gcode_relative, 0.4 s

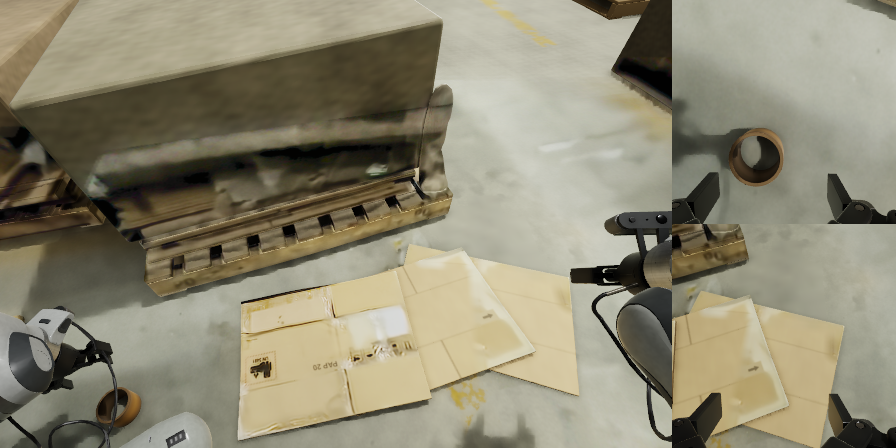R 356 -444 406, 49 -3 -87, -1 -100 3, 88. L 203 670 203, 12 6 -99, 62 -78 3, 88. Camera -15 7 1012, 64 9 -76, 5 -100 -7

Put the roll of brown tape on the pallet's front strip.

T2 G91 G1 X-33.3 Y23.4 Z-40.2 A-0.8 B2.4 C4.6 S88.2
